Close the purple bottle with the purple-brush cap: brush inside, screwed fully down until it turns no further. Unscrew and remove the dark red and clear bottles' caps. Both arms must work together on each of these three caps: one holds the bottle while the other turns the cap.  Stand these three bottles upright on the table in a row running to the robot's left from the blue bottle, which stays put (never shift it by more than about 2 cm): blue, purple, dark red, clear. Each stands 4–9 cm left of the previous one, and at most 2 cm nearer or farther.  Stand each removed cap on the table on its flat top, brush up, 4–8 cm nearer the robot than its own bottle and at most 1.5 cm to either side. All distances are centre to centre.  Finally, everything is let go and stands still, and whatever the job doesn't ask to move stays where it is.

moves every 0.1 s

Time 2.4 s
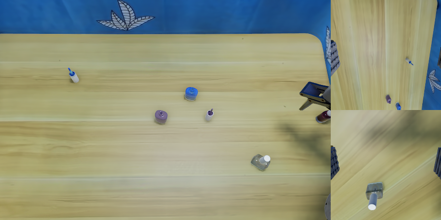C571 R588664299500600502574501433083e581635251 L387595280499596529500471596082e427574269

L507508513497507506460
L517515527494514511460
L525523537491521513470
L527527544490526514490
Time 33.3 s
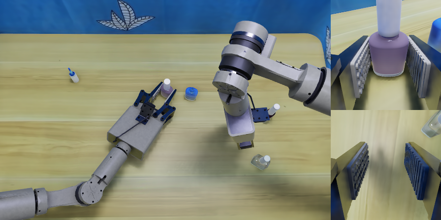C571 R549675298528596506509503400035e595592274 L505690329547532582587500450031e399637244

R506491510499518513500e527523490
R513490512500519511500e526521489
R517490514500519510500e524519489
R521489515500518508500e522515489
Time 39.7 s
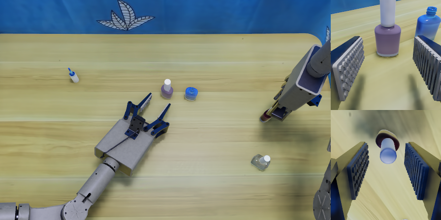C571 R570675312500600501451501413035e574634252 L499686319548533581586500449046e390639242

hold
R500500499500500500472 L512500498501498502500
R500500499500500500472 L523501495501496503500
R500500499500500500481 L535498489500500501500
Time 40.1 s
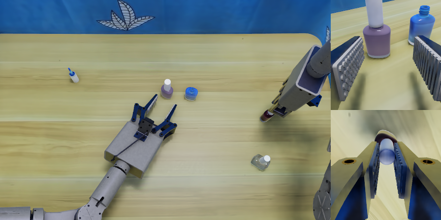C571 R570676311500600500451501413013e574634252 L503686319544533583588502452046e396639241

R500500499500500500494 L538496487500503500500
R500489500500499500494 L529493489500507499500
R499478500500499500494 L522492489500511497500
R481475498501494500490 L509495496500507498500
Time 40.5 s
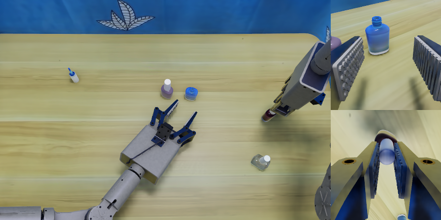C571 R568670310500600500453500412013e573631253 L516684314554533578582500443046e401638243

R464478495501489500490 Le499493508
R450482495500489501490 Le502494507
R444486496500490501490e475487505
R442486498500491500490e474484506
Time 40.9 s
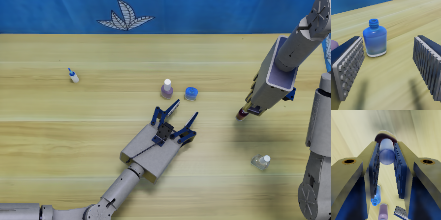C571 R550664309499600500465500406013e566628255 L517684314555533577581501442046e401636244

R444484501500492499490
R443481504500491500490
R443479506500491501490
R449487508500489500490 Le502494506
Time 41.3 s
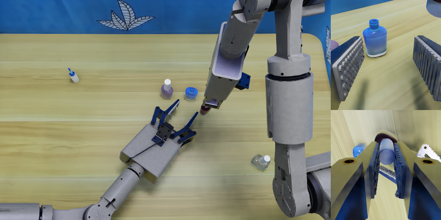C571 R524656310500600500479500402013e552617258 L516684314555533577582500442046e401636245

R455496508500487500490e486476508 Le502494506
R475516504500492500490e502495503
R496531502
R502531498
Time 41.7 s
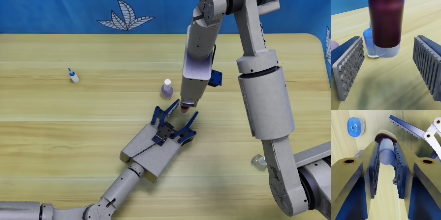C571 R515664312500600501488501401013e550615258 L517683314555533577582500442046e401635246

R501523498
R500512499e508505500
R500503499e507501503 Le502496504
R502500501 Le502496504
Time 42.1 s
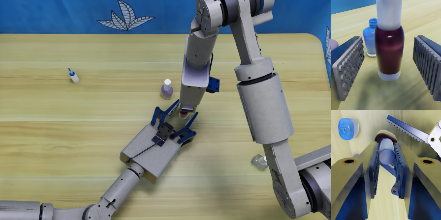C571 R515668312500600500488500401013e552617258 L517684314555533577582500442046e401634247

hold
hold
hold
hold
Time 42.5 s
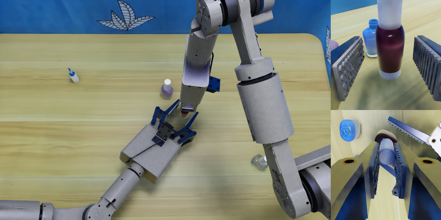C571 R516668312500600500488500401013e552617258 L517684314555533577581500442046e401634247

L500499500500499500467
L500497499500499500467
L500498499500500500476
Re505499502 L500499499500500500492
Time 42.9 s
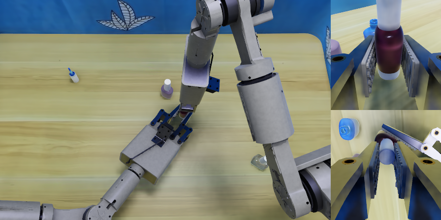C571 R515668312500600500488500401013e553617258 L516683313554533577582500443021e402634247

R500500500500484500490e512497506 L500499500500500500492
R501500500500468500490 L500500500500500500492
R501499501500457500490
R501500500500449500490
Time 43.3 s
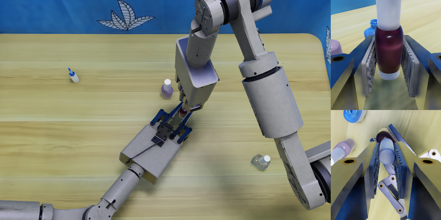C571 R515668312499600500541500409013e558615261 L516683313554533578582500443021e401633247

R502499500500447500490 Le502495505
R502499501500447500490 Le502494506
R502499501500448500490
R502498500500448499490
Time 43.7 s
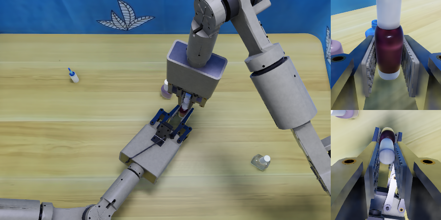C571 R515668312499600500595500469013e565611265 L516683314554533578582500443021e402632248

R502498500501448499490
R502499501500448500490
R502499501500447500490
R502498500500448500490
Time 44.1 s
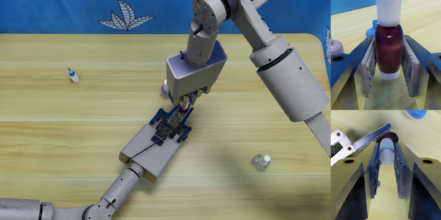C571 R515667312500600500592500539013e569606268 L516683314554533578582500443021e402632248

R502496500500448500490
R501494500500448500490 Le502495505
R501496500500471499490 Le502495505
R501498500500495499490
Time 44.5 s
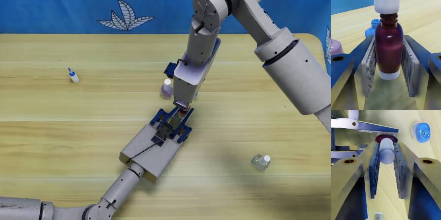C571 R515665312500600501548499588013e572601271 L516683314554533578582500443021e402631249

hold
hold
hold
R501484499
R500468500
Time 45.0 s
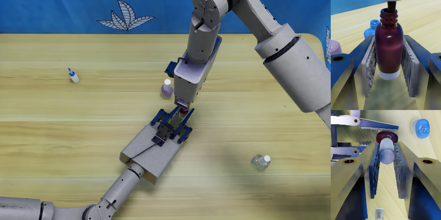C571 R516661311501600500548499588013e571599272 L516683313554533577582500443021e402631249

R497457502496509501490 L485503502500494500490
R496454501492519502490 L470505503499488500490
R490460500490525501490 L457502511499482500490
R485469499488529501490 L450497520499479501490
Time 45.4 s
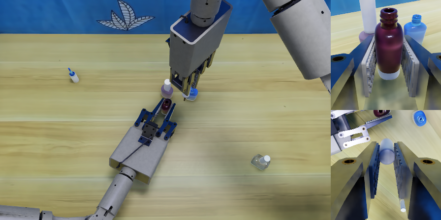C571 R513644312498599488572510569013e565587274 L502683318536533587592501461021e402634246

R488483498493517501490 L455498530499478500490
R496494499498504500490 L462499537500477499490
L479510524501483500490
L494521508501490500490
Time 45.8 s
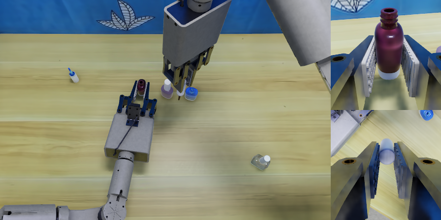C571 R511641311496599484578513561013e561582274 L488685329511532594599501489021e409635243

L500520500500496500490
L501514499
L500507500
hold
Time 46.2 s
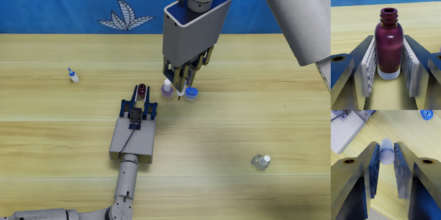C571 R511641311496599484578513561013e561582274 L488691329508533594600501491021e413637239

hold
hold
L500500500500500500521
L500500499500500500521
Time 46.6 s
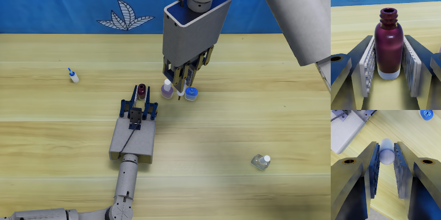C571 R511641311496599484578513561013e561582274 L488691329508533594600501491030e413637239

L499496487500500500518
L497491474500500500505
L498489471504506512500
L499489473508511524500e491497508
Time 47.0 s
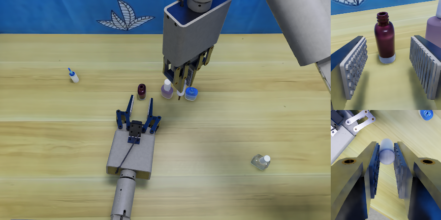C571 R511641311496599484578513561013e561582274 L488687321510531595599508487040e410638239

L504484474512515535500e496492512
L508477476515518542500
L511473478517518543500
L513470480518517544500
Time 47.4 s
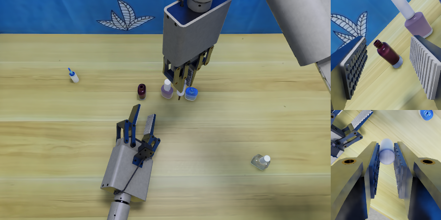C571 R511641311496599484578513561013e561582274 L491677309519518596564572474040e410633245

L515469482519514544500
L517468485520513543500e509484512
L517469488521513543500e508483512
L515472490522511542500
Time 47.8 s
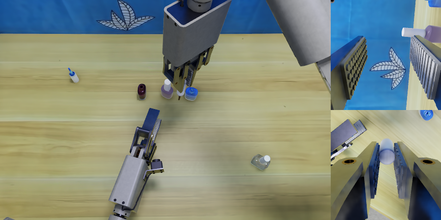C571 R511641311496599484578513561013e561582274 L498664303531506595499600494040e414625251

L515474495525509542500
L515476497526509542500
L513479499526507541500e509479511
L511481502527506541500e506481510
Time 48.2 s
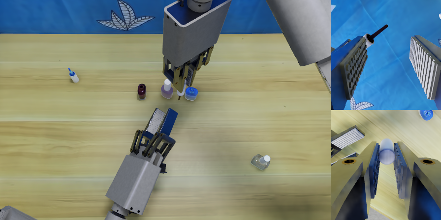C571 R511641311496599484578513561013e561582274 L503654302542493591441574533040e420614257

L508486504528504540500
L508486505530504538500
L507490503526503532500
L505492503523502528500e501491504
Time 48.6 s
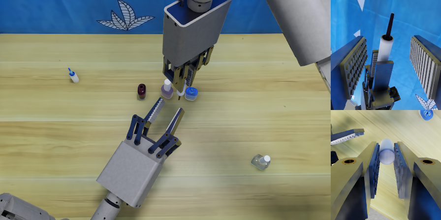C571 R511641311496599484578513561013e561582274 L506650303553484584418516555040e425607259

L503496501513501515500e495499503
L499499502503499502500
hold
hold
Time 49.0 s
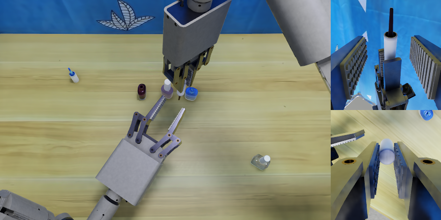C571 R511641311496599484578513561013e561582274 L507649304554482582417505555040e424607260

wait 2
L505497511
L511494521
L511493520
L509495515e494501503
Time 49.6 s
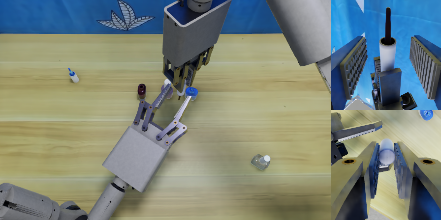C571 R511641311496599484578513561013e561582274 L510648310554482583417505555040e425605260

L505497508e492503502
L500500503
hold
hold
hold
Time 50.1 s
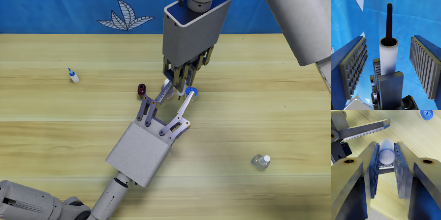C571 R511641311496599484578513561013e561582274 L511647312554482582417506555040e423606260

L500500500500500500468
L500500500500500500468
L500500500500500500478
L500500500500500500495
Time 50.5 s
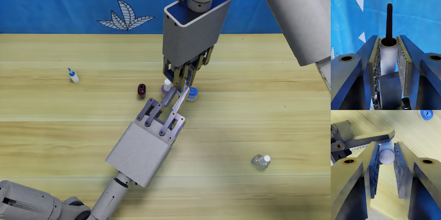C571 R511641311496599484578513561013e561582274 L511647312554482582417505555014e423606260

L500500500500500500494
L500500500500500500494
R500500500500500500523
R500500500500500500523
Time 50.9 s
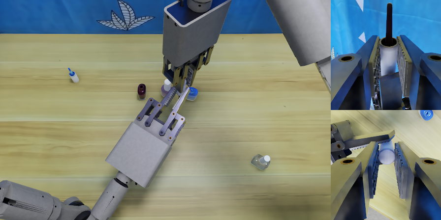C571 R511641311496599484578513561022e561581274 L511647312554482582417505555015e423606260

R500490502500500500521
R501480503500500500507
R506473501502506499500 L495508500490498489490e487516497
R511472499504513497500 L491515500480496477490e482528492
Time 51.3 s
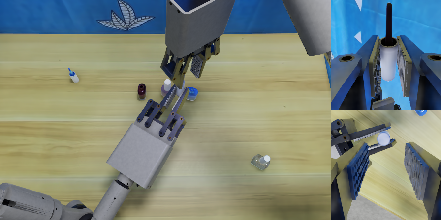C571 R513633311497599486583510555035e563580274 L510649312550484585417521552014e421610259

R520490492505516497500 L485521501474495467490
R526508484505517497500 L483523500472494461490
R531525478504518497500 L482525499472493459490
R531533474504519497500 L482524500474493457490
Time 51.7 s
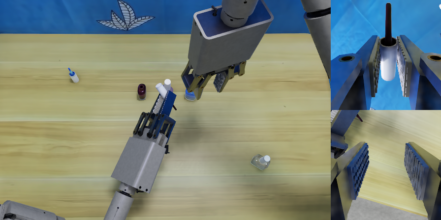C571 R524637304498600494595503531035e573593274 L503658313536495593446580525014e414623253

R527536473504519498500 L482523501476493456490e483533478
R522536474504518498500 L482522501477493456490e481531478
R516529479503516499500 L481522501477492455490
R511521483503514499500 L482520502478491454490
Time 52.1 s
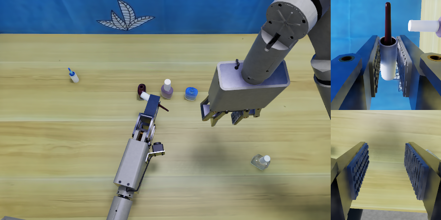C571 R532649295500600500600500505035e581611268 L496667313525506597512599491014e408634244

R505511491501507500500 L484519502480491454490
R501504497 L486519502480490455490
L487520502480489455490
L489519502481488455490
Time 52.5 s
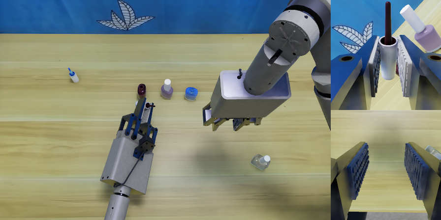C571 R533651293499600500600501501035e582614266 L491675314519518596574561474014e404641237

L492520501481487455490
L493521501480486456490
L496521501485489468490
L498520500490492480490
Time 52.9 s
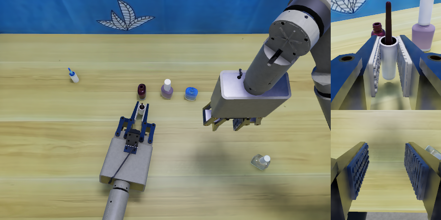C571 R533651293499600500600501501035e582614266 L489682314516530594598509480014e403645231

L499517499495496491490
L499513500
L500507500e502496505
Le501496507
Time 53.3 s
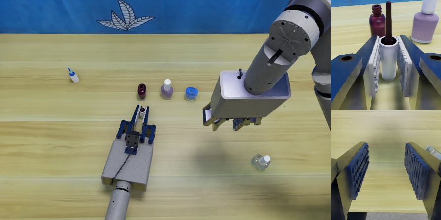C571 R533651293499600500600501501035e582614266 L489687314516532593599501483014e404646230

hold
hold
hold
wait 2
R502507504499515498500 L499500500500500500517
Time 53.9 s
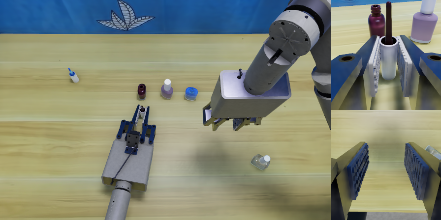C571 R533652294500600500600500497035e582614266 L489687314516532593599500483015e404645231

R503515507497530497500 L499500500500500500517
R503521509495539497500 L498498492500500500515
R504524511495545496500 L498493484501500500505
R506524508496548495500 L497492478e495500501
